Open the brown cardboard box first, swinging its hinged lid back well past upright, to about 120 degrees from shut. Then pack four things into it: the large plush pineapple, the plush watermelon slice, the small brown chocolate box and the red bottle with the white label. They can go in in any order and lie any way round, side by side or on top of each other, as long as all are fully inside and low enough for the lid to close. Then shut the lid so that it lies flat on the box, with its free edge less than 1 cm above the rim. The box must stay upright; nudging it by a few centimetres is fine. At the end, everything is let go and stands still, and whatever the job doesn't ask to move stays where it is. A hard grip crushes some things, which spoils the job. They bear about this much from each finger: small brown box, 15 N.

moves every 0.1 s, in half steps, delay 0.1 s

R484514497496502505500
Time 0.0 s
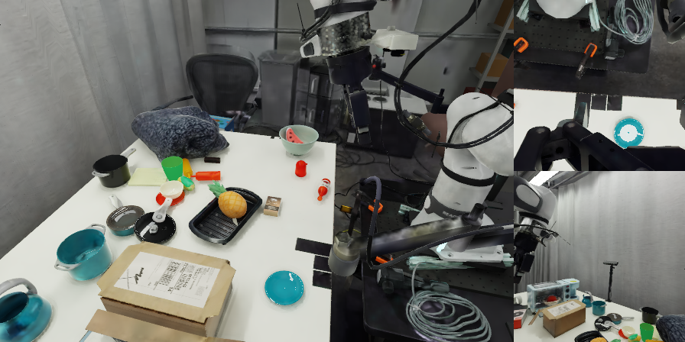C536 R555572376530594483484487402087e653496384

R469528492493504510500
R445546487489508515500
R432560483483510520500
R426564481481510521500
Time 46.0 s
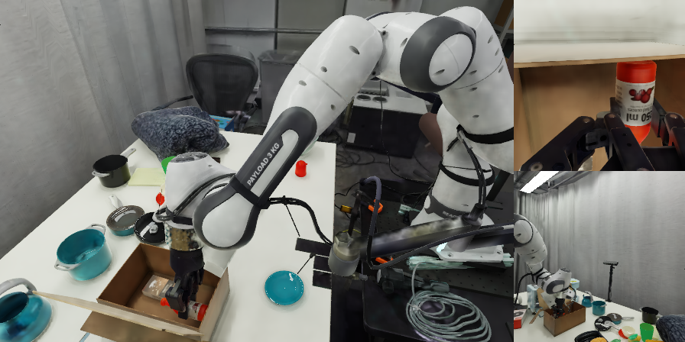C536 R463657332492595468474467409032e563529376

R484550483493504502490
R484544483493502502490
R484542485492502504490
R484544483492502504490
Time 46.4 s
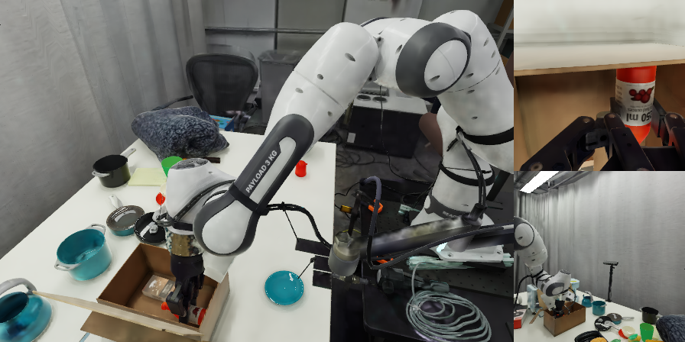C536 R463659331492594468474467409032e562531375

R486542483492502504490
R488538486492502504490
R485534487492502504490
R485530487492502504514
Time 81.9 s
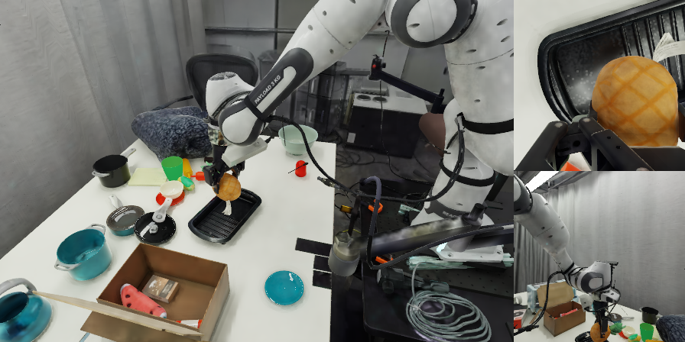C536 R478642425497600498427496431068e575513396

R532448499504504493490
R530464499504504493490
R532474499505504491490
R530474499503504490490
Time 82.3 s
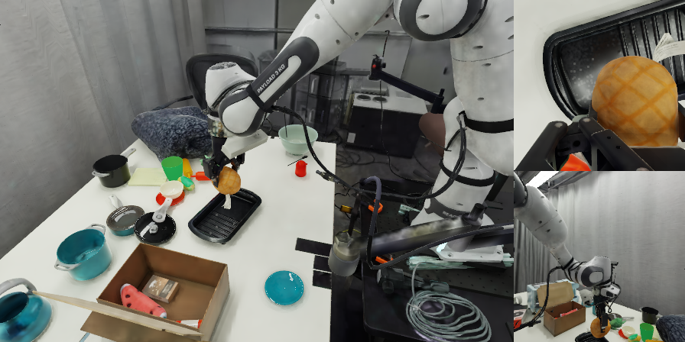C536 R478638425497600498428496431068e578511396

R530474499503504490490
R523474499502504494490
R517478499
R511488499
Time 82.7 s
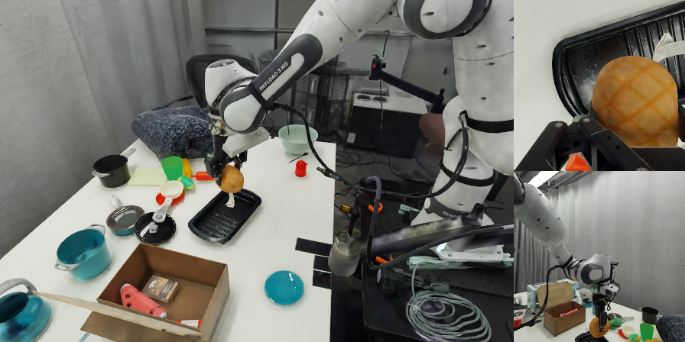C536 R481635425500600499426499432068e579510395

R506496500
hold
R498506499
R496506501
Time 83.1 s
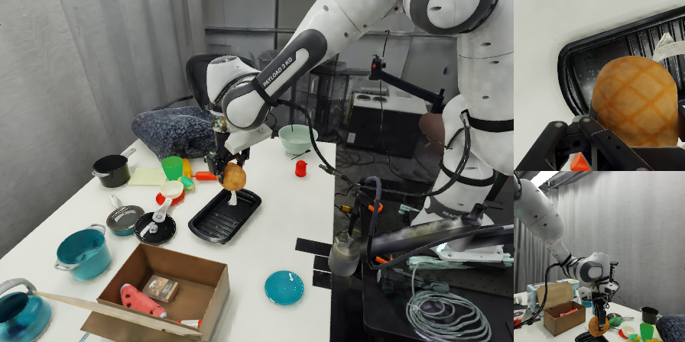C536 R483635425501600499426500433068e581509395

R494504500
R494504500
R494504500
R493504502
R493504502
R493504502
R488492484502498501490
R485482468502494501490
R478472441502492501490
R476464423500490500490
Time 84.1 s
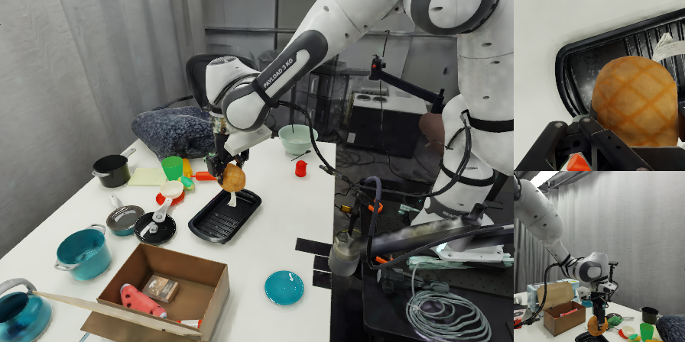C536 R480633420500600500428500430068e581509393

R477458413498490499490
R480462408498490499490
R480466408499490497490
R482474411499490497490
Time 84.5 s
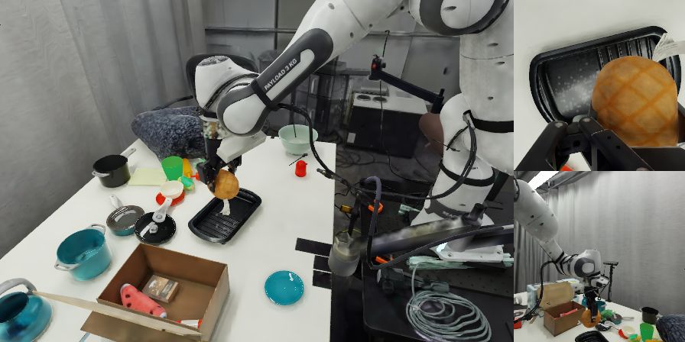C536 R476630406499600500432500426068e581509390

R482480411499488497490
R480486410499488497490
R479490412501490498490
R475492411501490498490
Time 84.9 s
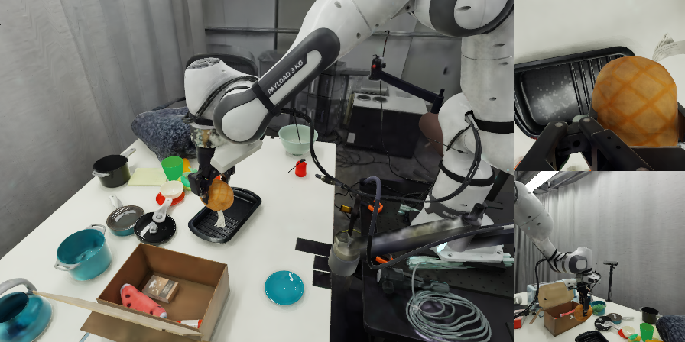C536 R474628393499600499437499423068e581509387

R473496410501490498490
R471500411501490496490
R471502411501490496490
R469502411501490496490
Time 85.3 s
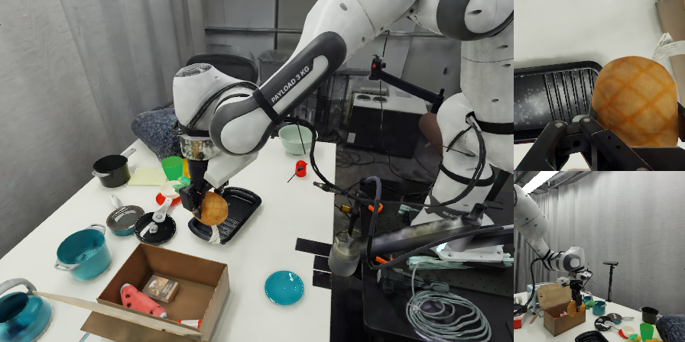C536 R470627377499600500442499419068e579510382

R466500412499490497490
R466500412499488497490
R466500412501488496490
R466500412501490496490
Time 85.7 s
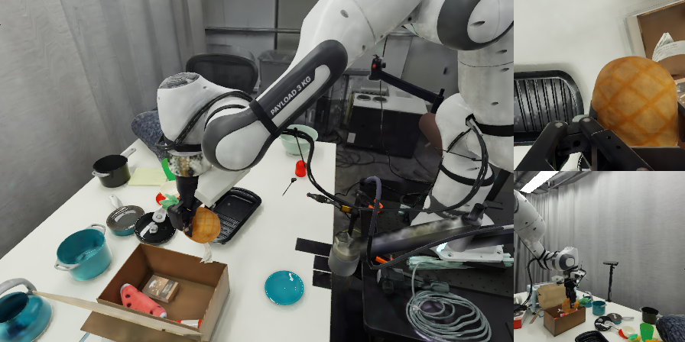C536 R467627364499600499447499415068e576513378

R465502410501490496490
R464504407501490498490
R465504410501490498490
R467522418501490498490
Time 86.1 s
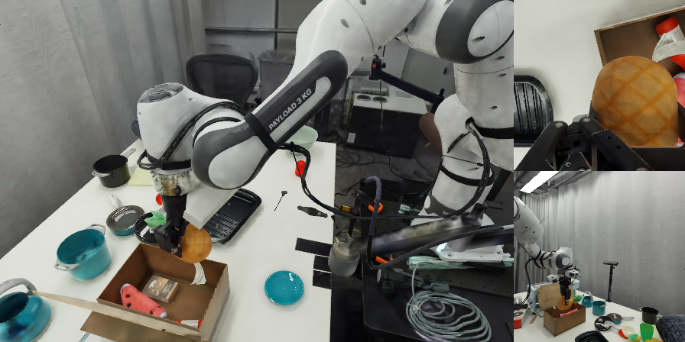C536 R463628349499600500452499412068e573518374

R469540425501492496490
R476566451501494496490
R480586471
R481596486
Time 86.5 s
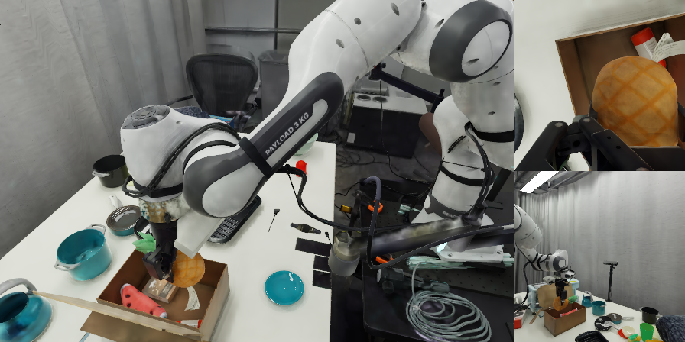C536 R462635342501600500455501411068e569523371

R479598493
R479592493
R481580494
R481564494
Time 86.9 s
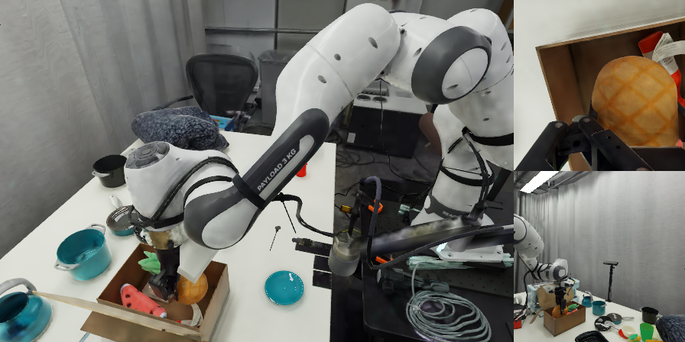C536 R462649342502600501455502411068e564530369

R481540494
R481530492
R481526492
R483526493
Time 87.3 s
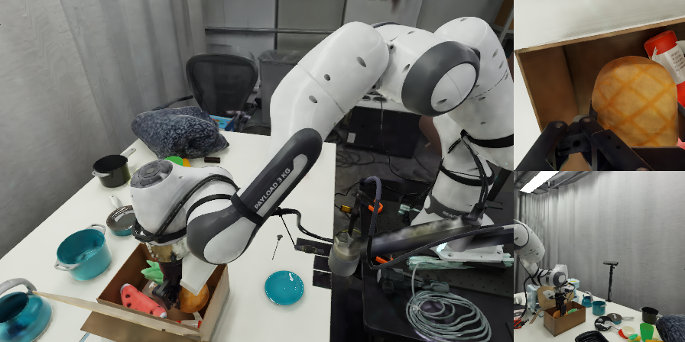C536 R462656342502600502455502411068e562534368

R483526493
R483524493
R483518493
R485516493
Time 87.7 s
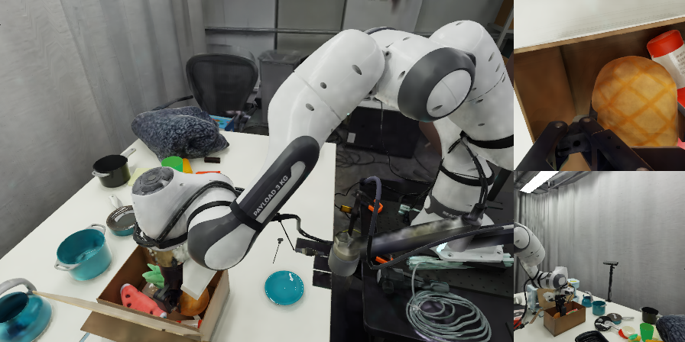C536 R461659342502600502455503411068e561535368

R485518493495500503490
R485520493495500503490
R485516493495500503490
R485510493494500505490
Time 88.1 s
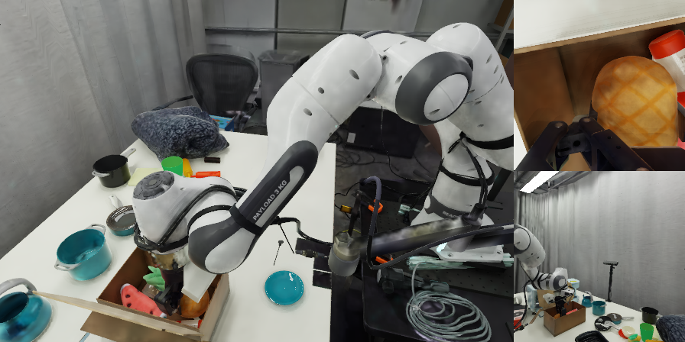C536 R461661342502600502455503410068e561536368

R485506493494502505514
R485502493495502503511
R487502494495502503511
R487502494495502503505
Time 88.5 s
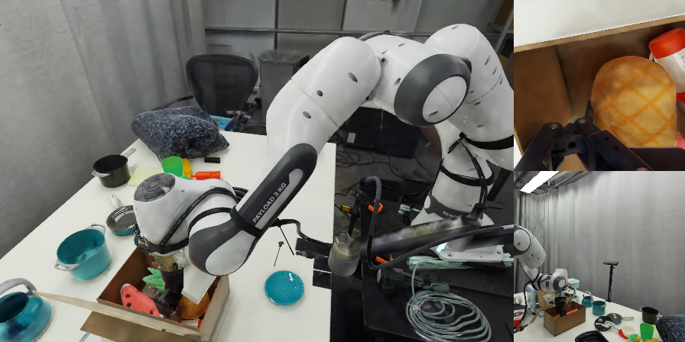C536 R461661342501600501455502410078e560537368

R489502495
R492504498
R495504496
R497502497
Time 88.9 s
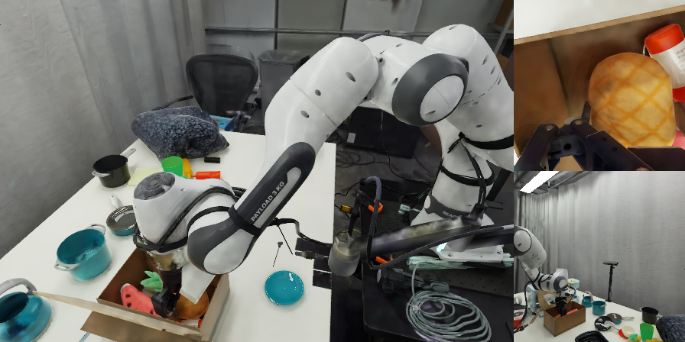C536 R460662342501600500455500411078e560537368

R499502496
hold
hold
hold
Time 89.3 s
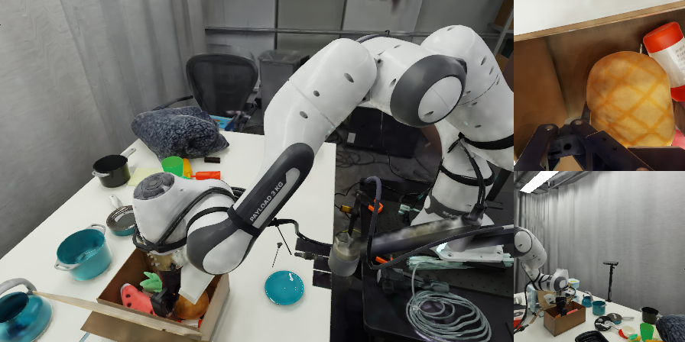C536 R459662341500600499455500411078e560537369

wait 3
R503456499
R502412501
R504368501
R511334504
R512334502501498498509
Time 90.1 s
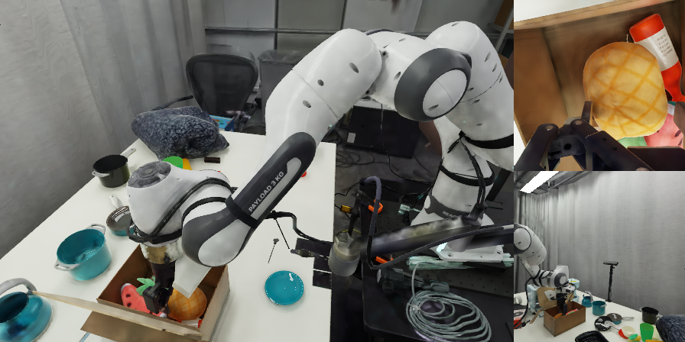C536 R456650340498600498455497411078e562533369

R506346500499498502509
R483370488496494513506
R458388479491492522500
R434404469486490531500
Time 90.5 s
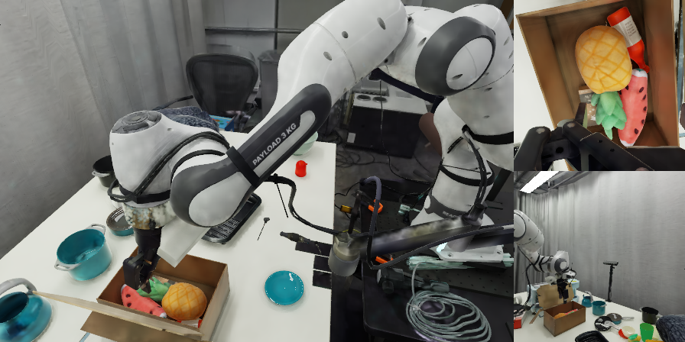C536 R449626336488599494456489411087e567525371

R415412463484488537500
R405418462483486541500
R399418462483486543500
R405430462486486538500
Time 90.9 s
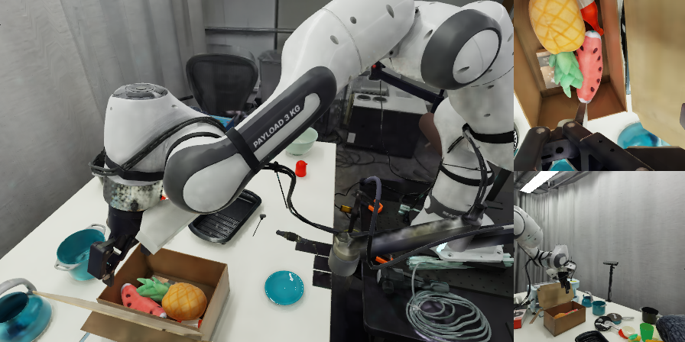C536 R436615330469594485462474411087e567525371

R413448465489488530500
R423464464493488523500
R440478471495490517500
R448488471498492512500
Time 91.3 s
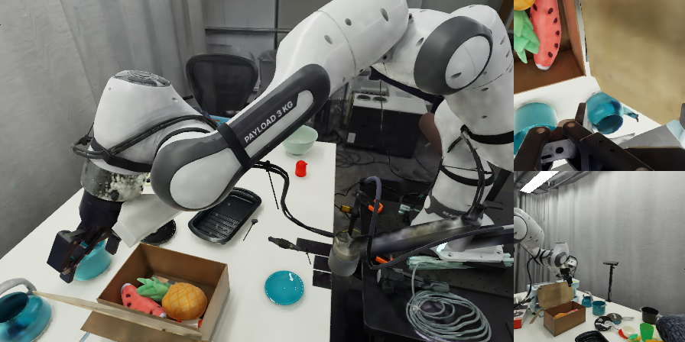C536 R426607324457588479469464412087e565528371

R456494474500492508500
R460494475501492504500
R466496475501492503500
R473498479504494501500
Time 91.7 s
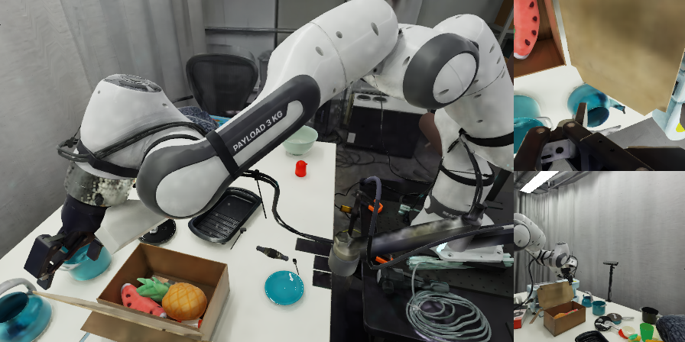C536 R419606320454586477471461413087e562534370

R481500481504494499500
R484500483504494499500
R488500484505494497500
R488500484505494497500
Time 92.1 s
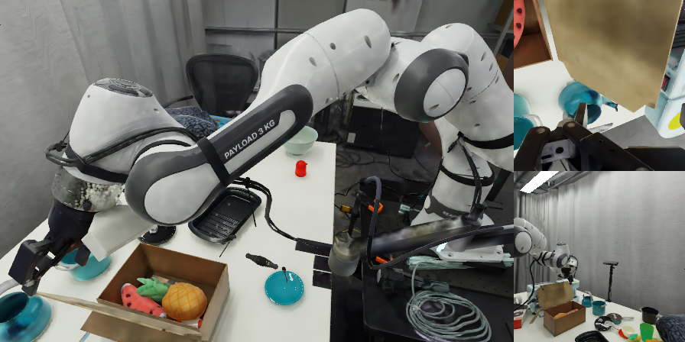C536 R417606318453585476472460413087e559538369

R491500487505494497500
R494500492505496497500
R499500496508496496500
R503500497508496496500
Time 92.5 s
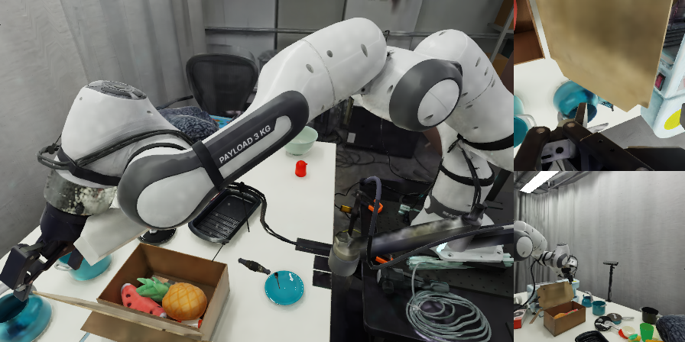C536 R415607317453585475472459413087e558541368

R504498499508496496500
R506500502508496496500
R503500503507498498500
R501500504506498500500
